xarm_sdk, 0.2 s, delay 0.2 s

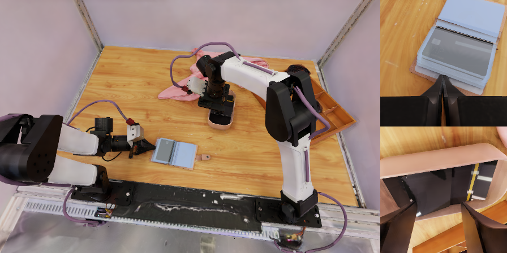R 375 -75 65, 19 0 -98, 97 -15 19, 59. L 182 173 21, 28 -90 -33, -96 -29 -2, 0. Camera -116 -3 714, 50 5 -86, 11 -99 0
right.set_servo_cartesian([375.1, -75.1, 64.6, 169.0, -1.9, 81.5])
right.set_gripper_position(566)
left.set_servo_cartesian([181.5, 172.6, 21.2, -176.3, -70.6, -76.8])
left.set_gripper_position(0)

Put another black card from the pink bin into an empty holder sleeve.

right.set_servo_cartesian([363.8, -75.6, 54.3, 169.0, -1.9, 81.5])
right.set_gripper_position(571)
left.set_servo_cartesian([177.4, 176.4, 12.7, -181.8, -68.5, -70.7])
